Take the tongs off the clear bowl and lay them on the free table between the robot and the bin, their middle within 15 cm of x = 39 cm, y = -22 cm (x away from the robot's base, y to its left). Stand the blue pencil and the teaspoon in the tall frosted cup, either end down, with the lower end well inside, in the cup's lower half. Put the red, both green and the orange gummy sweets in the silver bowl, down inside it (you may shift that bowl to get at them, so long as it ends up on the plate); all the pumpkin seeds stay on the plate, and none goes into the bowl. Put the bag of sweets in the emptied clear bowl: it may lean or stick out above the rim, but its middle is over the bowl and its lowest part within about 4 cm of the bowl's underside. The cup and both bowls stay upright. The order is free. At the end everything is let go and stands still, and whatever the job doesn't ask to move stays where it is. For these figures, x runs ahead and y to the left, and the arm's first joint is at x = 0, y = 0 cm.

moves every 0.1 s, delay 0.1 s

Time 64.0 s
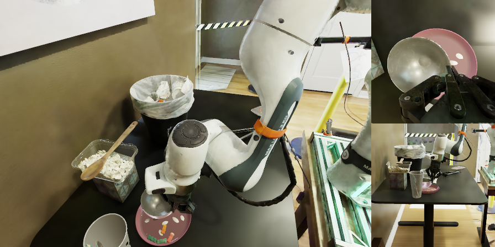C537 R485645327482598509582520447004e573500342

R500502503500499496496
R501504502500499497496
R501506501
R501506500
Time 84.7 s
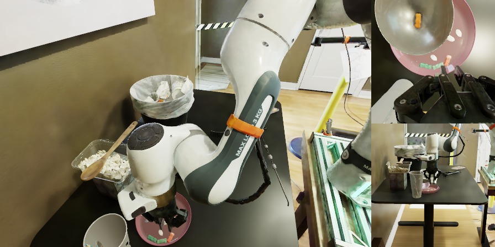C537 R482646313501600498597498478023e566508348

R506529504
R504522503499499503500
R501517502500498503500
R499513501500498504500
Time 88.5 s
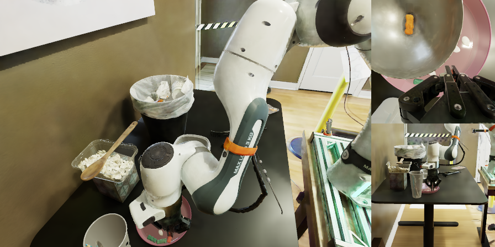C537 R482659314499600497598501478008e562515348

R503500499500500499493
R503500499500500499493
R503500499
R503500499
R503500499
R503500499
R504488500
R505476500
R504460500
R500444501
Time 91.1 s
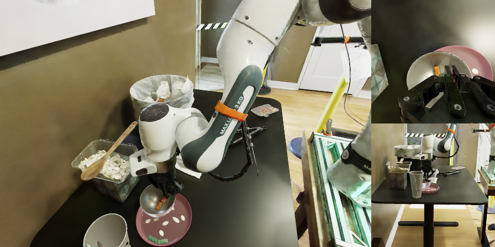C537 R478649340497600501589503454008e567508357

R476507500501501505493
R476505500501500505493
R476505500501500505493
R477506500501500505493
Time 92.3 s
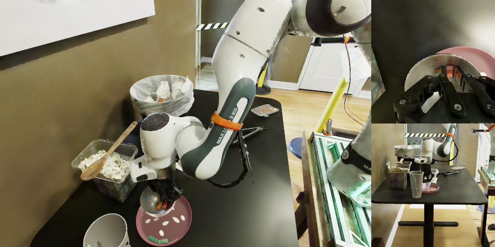C537 R476654340496600501588504454024e564512356

R487499500
R493500500
R498501501
hold
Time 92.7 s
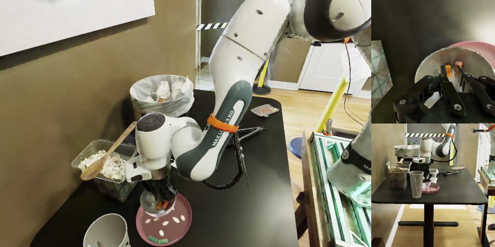C537 R471654340493600502588507454024e563514355

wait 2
R501499500
R501499500
R501499500
R501499500
R501499500
R501499500
R501499500
R501499500
R501499500
R501499500
R501499500
R501499500
R501499500
R501488500
R501477500
R502460498
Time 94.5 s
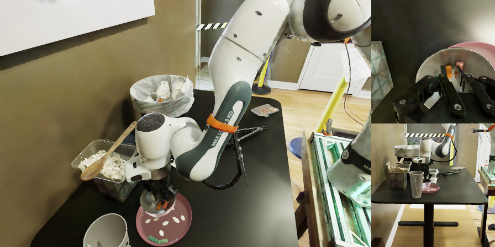C537 R471653340493600502588507454024e564513355

R505447497
R510453485500497497489
R514463473500494495489
R517479462500492493492
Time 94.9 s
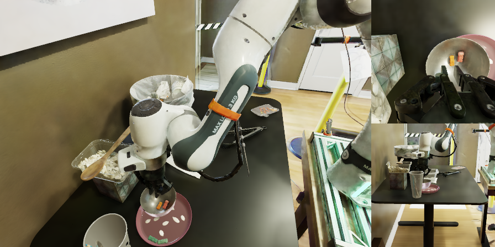C537 R468641338490600502589509455016e567508355

R516492457499491492500
R514498455499491492500
R511500457500491493500
R506500469500493494500
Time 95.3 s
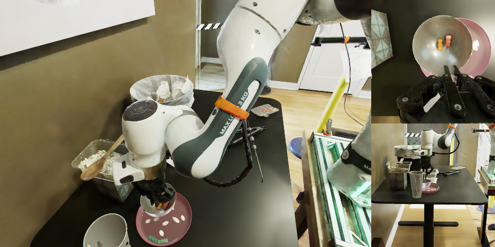C537 R472638326494600501592505462012e568506352

R503502472500495495500
R501505476499496495500
R501507476499496495500
R500508479499496495500
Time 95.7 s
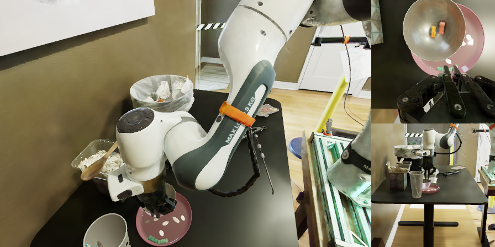C537 R473637317497600501595503468012e568506349

R500509481499497496500
R499508484500499497500
R499508486500499497500
R499508487500500497500
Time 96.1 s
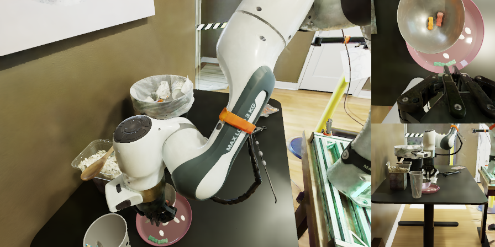C537 R473639313498600500595502470012e566508348

R499508487
R499508488
R499507489
R499506492
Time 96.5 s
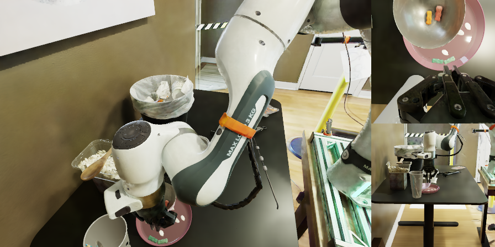C537 R474640310498600500596502471012e566509347

R499504494
R498503496
R498503496
R499503496
R499504496
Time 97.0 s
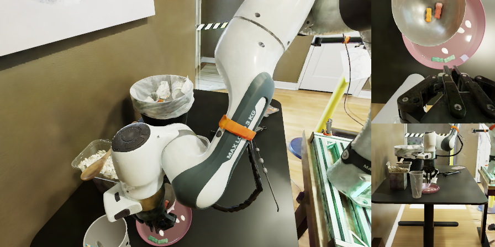C537 R473641310498600500596502471012e565509346

R500503497
R499503498
hold
hold
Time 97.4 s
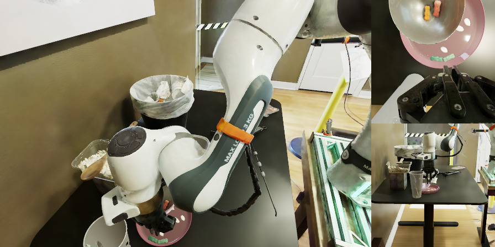C537 R473641308500600500595500470012e564510346

hold
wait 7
R501509503500497500500
R500520505500494500500
R500529506500493500500
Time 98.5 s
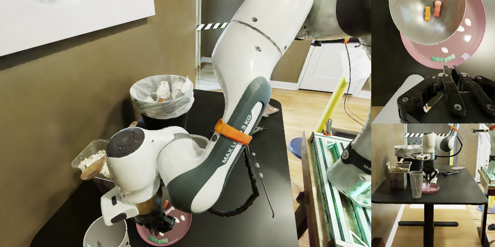C537 R473642309500600500595500470012e564511345

R498533505500494501500
R494531503499495502500
R491525501500495503500
R490520500500496504500
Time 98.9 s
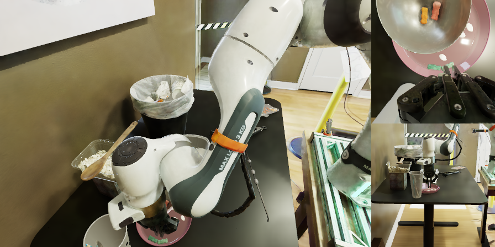C537 R476651311504600500596496474012e562515346

R489516500500497504500
R490511499500497504500
R490508500500497504500
R490506500500497504500
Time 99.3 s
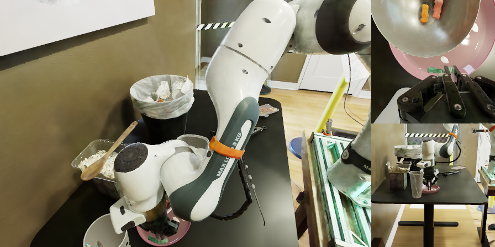C537 R475654311504600500597496474012e560518346

R491506500500497504500
R491506500500497504500
R491506500500497504500
R491506500500498504500
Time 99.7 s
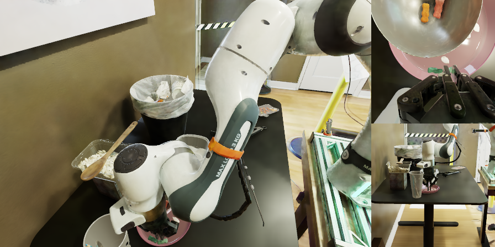C537 R475655311504600500597496475012e560518346

R491506501501498504500
R492506501501498504500
R492507500500498504500
R494508499500498503500
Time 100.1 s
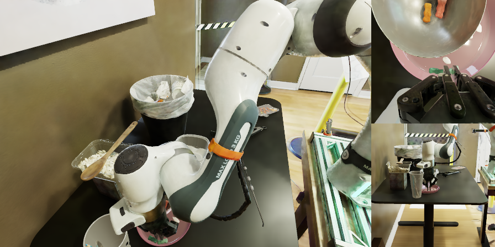C537 R474655311503600500597497475012e560519346

R494509500500499503500
R494510500
R494508500
R495506500
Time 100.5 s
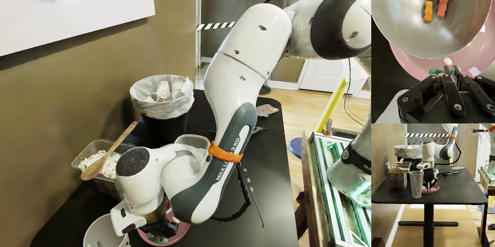C537 R474657311502600500597498476012e559520346

R495504500
R495503500
R495502500
R495502500
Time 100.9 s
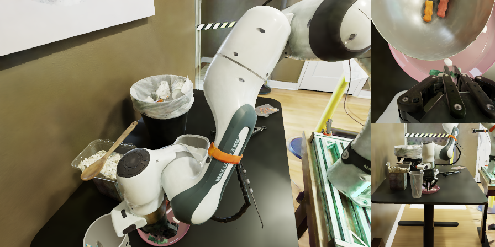C537 R474658311502600500597498476012e559520346

R496502499
R497502499
R498502499
R499501500
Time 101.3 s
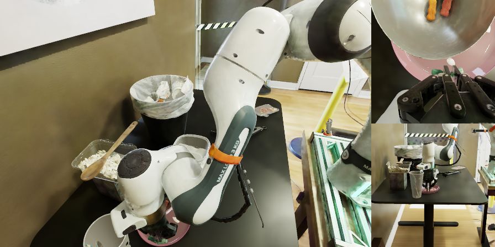C537 R473658311500600500597500477012e559521346

hold
hold
hold
R501501500500500500527
